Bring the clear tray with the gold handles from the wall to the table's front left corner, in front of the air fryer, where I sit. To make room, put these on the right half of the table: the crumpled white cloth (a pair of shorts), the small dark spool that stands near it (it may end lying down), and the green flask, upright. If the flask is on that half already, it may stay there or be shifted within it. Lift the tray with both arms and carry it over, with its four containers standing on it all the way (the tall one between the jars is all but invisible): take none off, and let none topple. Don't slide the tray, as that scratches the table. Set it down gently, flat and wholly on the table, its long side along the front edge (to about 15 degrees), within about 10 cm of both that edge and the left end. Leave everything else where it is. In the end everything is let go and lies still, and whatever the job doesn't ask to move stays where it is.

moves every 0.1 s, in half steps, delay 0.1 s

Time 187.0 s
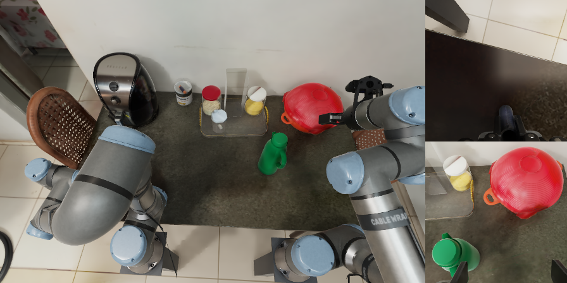C558 R595655368502587549600500496088 L353751332500600500402500479017

L500490500500500500483
L500478500500500500483
L500466500
L498456500
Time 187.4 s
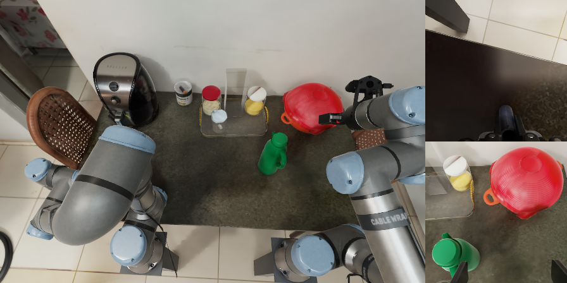C558 R595655368502587549600500496088 L354750332500600500402500479018

L498450500
L498448500
L498448500
L498452500
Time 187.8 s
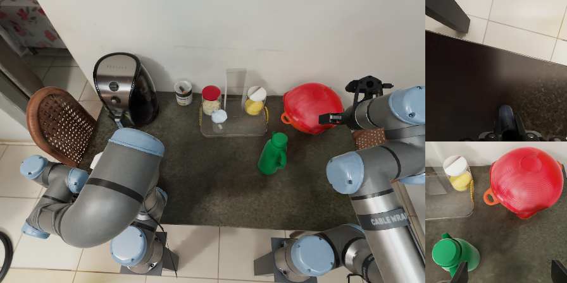C558 R595655368502587549600500496088 L354745332500600500402500479018

L498462500
L498474500
L498484500
L498490500
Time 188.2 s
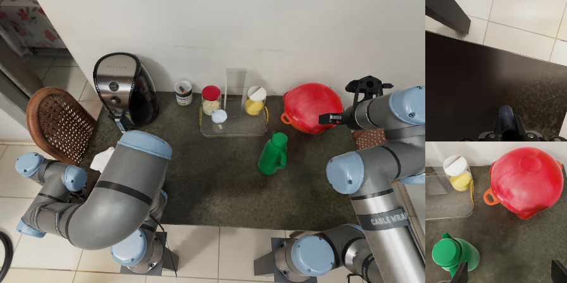C558 R595655368502587549600500496088 L353740332500600500402500479018

L498494500
L498496500
hold
hold
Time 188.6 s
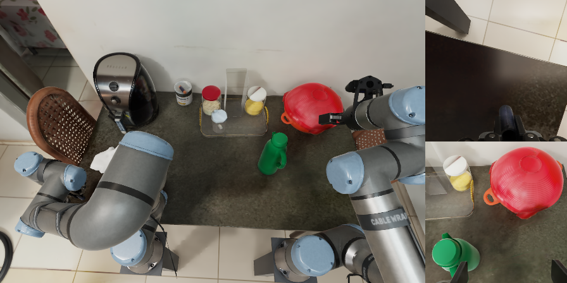C558 R595655368502587549600500496088 L353740332500600500402500479018

hold
L502500504
L505500518500504500490
L511498539500508500490
L520496567500514498490
L532494596500518498490
L546492625500524498490
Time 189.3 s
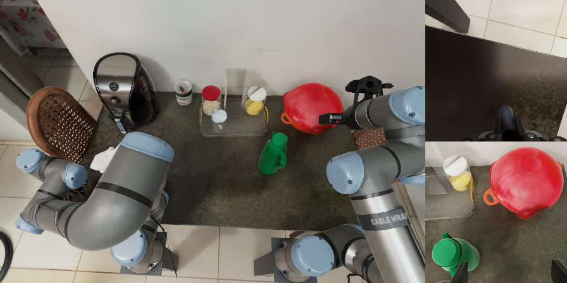C558 R595655368502587549600500496088 L354739336500600500402500481018

L567492651500530500490
L591492675500534500490
L616494693500540500490
L645494707500542500490
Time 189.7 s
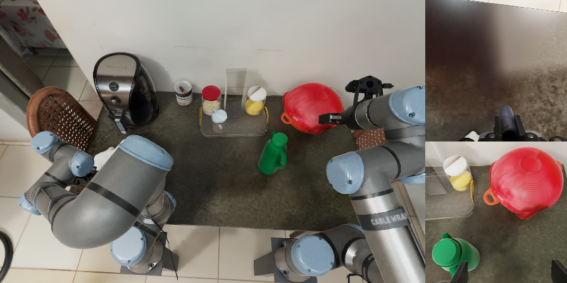C558 R595655368502587549600500496088 L361738353500600500400500493018

L622498661500534500490
L648498664500536500490
L678502666500538500490
L723504676500544500490
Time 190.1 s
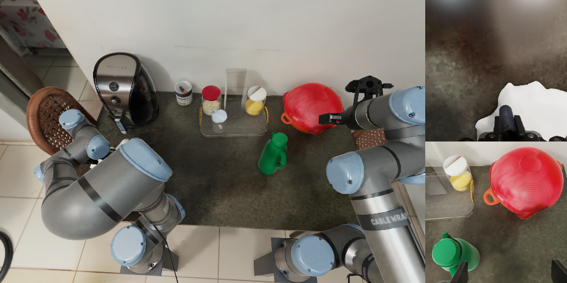C558 R595655368502587549600500496088 L377737375500600500400500509018

L688504639500536500490
L720506634500538500490
L751508624500540500490
L707508595500532500490
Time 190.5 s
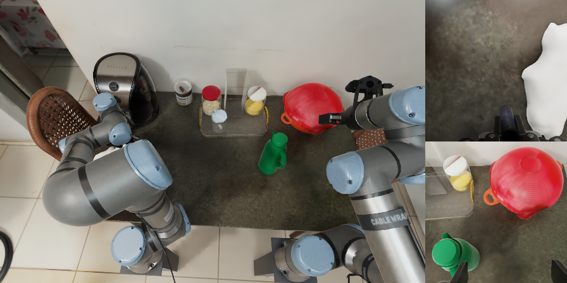C558 R595655368502587549600500496088 L401737393500600500403500525018

L744512588500536500490
L775514574498538500490
L725514552498532500490
L758516539498534500490
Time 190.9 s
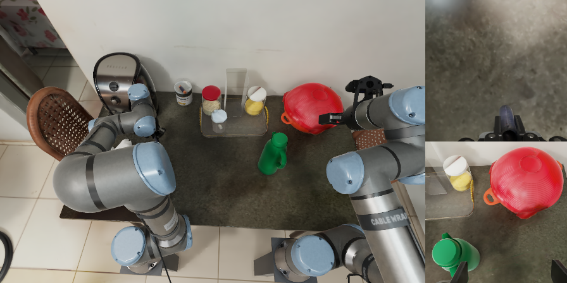C558 R595655368502587549600500496088 L430738405500600500408500539018

L780520517500536500490
L725516508500528500490
L750520491500532500490
L759520473500532500490
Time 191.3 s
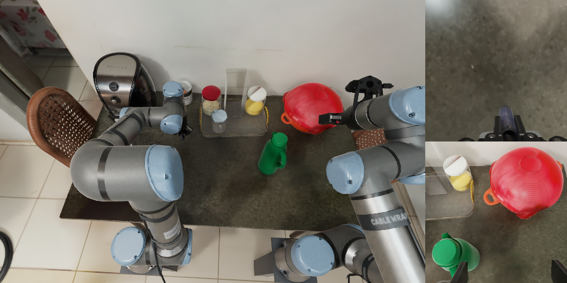C558 R595655368502587549600500496088 L463740409500600500415500553018

L706518473500526500490
L717520458500526500490
L714520446500526500490
L713520436500526500490
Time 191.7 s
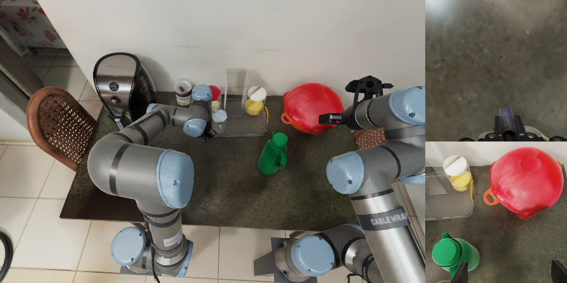C558 R595655368502587549600500496088 L487742406500600500421500561018

L699520431500524500490
L667518434500520500490
L624516448500516500490
L581512463500510500490
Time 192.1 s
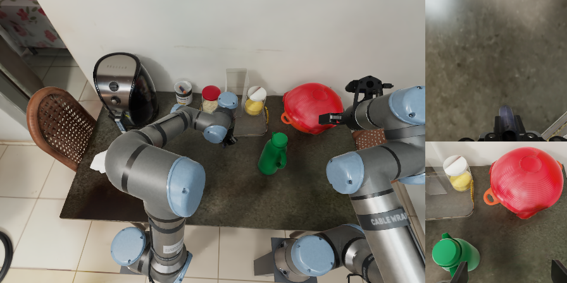C558 R595655368502587549600500496088 L513744398500600500428500569018

L548508478500506500490
L525506488
L513504493
L506504496
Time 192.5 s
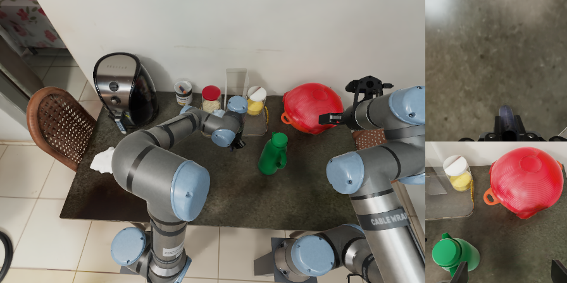C558 R595655368502587549600500496088 L518745395500600500430500571018

L504504498
L502504498
hold
L500514500
L500524498
L500534498
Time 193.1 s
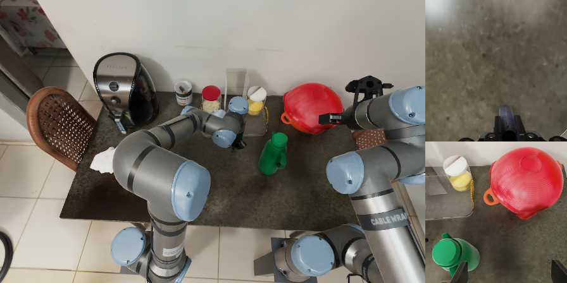C558 R595655368502587549600500496088 L519745395500600500430500571018

L498532498
L498528498
L498524498
L498518500
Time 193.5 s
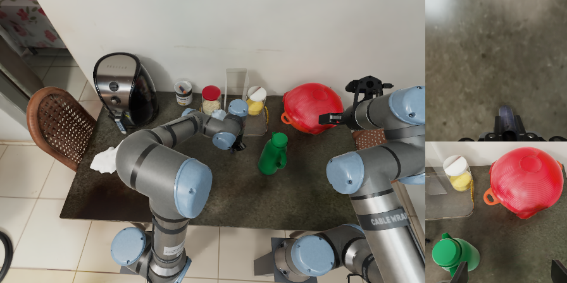C558 R595655368502587549600500496088 L519749395500600500430500571018

L498514500
L498510500498500500540
L498506498498500500540
L498504498498500500540
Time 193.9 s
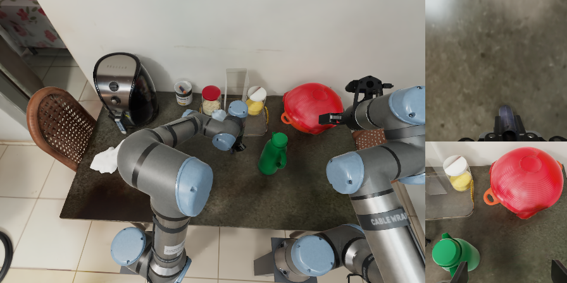C558 R595655368502587549600500496088 L519750395500600501430500571018

L498504498498500500540
L498490498500500502540
L498476500500500500540
L498464500500500500536
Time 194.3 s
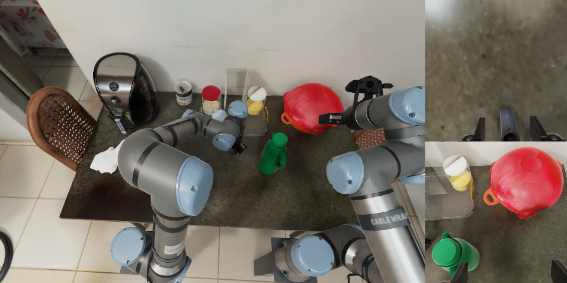C558 R595655368502587549600500496088 L519751395500600500430500571055

L498452502500500500530
L498448502500500500527
L498446502500500500517
L498446502
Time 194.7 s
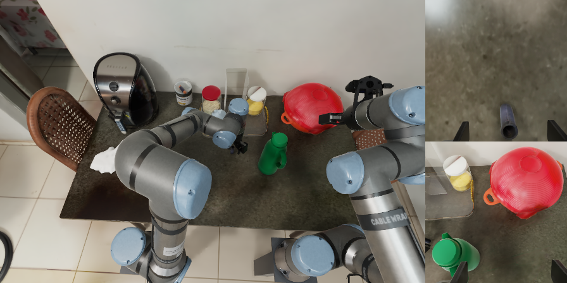C558 R595655368502587549600500496088 L519746394500600499430500571087

L498456502
L498468502
L498478502
L498486502
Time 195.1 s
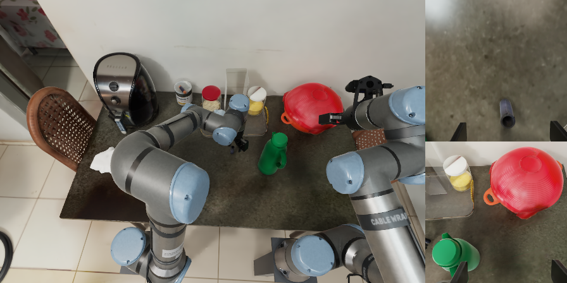C558 R595655368502587549600500496088 L519742394500600499430500571087

L498490502
L500494502
L500496502
hold
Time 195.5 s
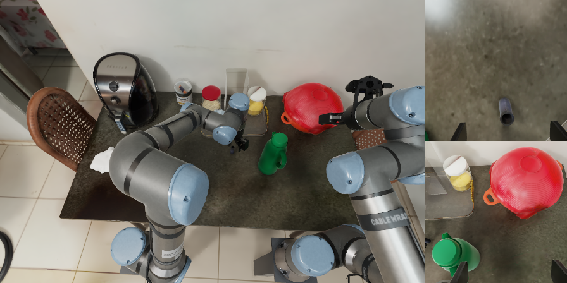C558 R595655368502587549600500496088 L519740395500600499430500571087

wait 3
L487502507
L450504526500494500500
L394504551500488500500
L326506577500482500500
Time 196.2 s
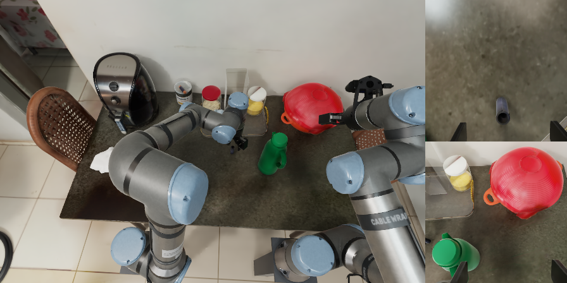C558 R595655368502587549600500496088 L517740396500600500429500571087

L257508592500474500500
L293508575500478500500
L247508571500474500500
L206510558500470500500
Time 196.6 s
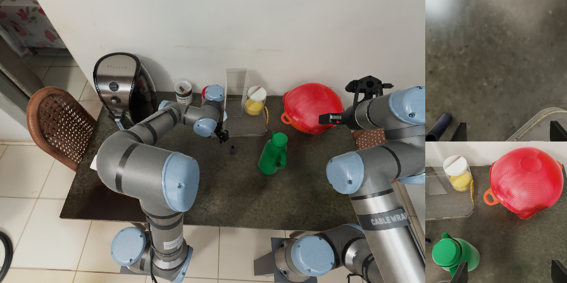C558 R595655368502587549600500496088 L490741407500600500423500563087

L257508542500476500500
L215510525500470500500
L290508511500478500500
L249510495500474500500
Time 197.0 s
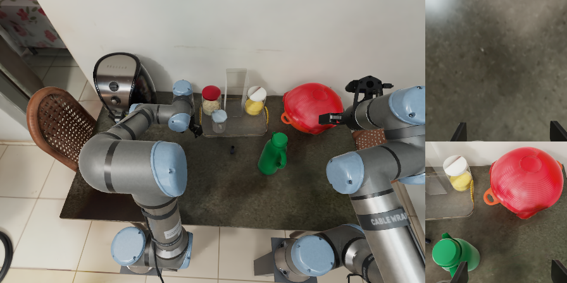C558 R595655368502587549600500496088 L461742412500600500417500555087

L221512473500470500500
L271510473500476500500
L253512452500472500500
L258512436500472500500
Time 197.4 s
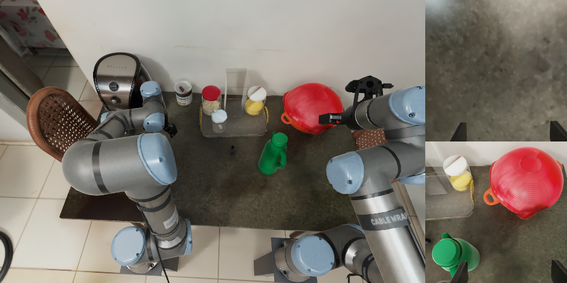C558 R595655368502587549600500496088 L431743411500600500411500545087

L263512423500472500500
L291512419500476500500
L340510431500480500500
L396506450500488500500
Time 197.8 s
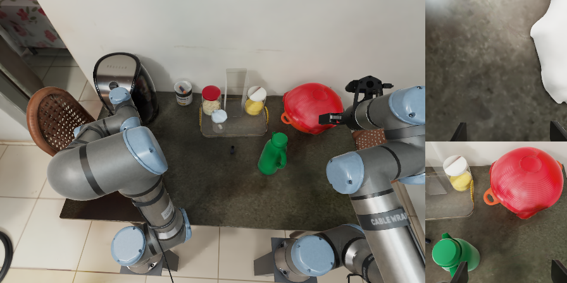C558 R595655368502587549600500496088 L400744402500600500406500534087

L441504469500492500500
L471502484
L487502491
L496502496
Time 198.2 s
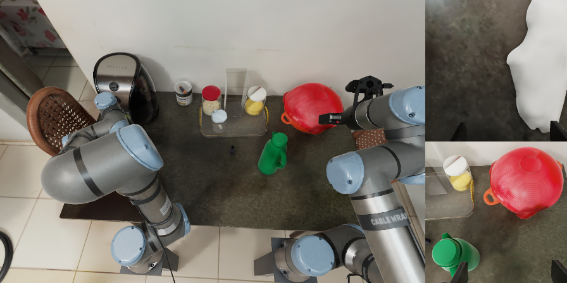C558 R595655368502587549600500496088 L394744399500600500405500531087

hold
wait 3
L488502503500502500500
L479504508500504500500
L467506511500506500500
